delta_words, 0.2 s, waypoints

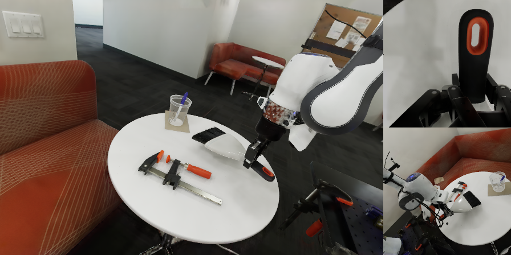R 289 352 454, -1 100 1, -69 0 -73, 36. Camera 424, 13 51 85, 97 -25 0

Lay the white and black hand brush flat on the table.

R down 35 away 55 tipnear 1 ccw 18 close 35
